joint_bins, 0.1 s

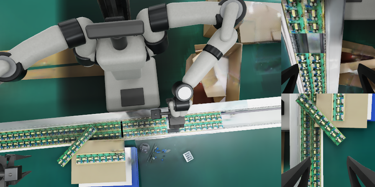R joints -101 58 -97 -44 53 -25 -99, 457 -400 245, -1 46 -89, 100 0 -1, 54. L joints -113 79 -104 -134 18 40 -66, 312 209 116, 0 1 -100, -100 1 0, 89. Torso joints 394. Base. Camera 331 52 919, -16 2 -99, 9 100 0

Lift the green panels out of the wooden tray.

128 128 128 128 128 128 128 153 128 128 128 128 128 128 128 253 128 132 127 128
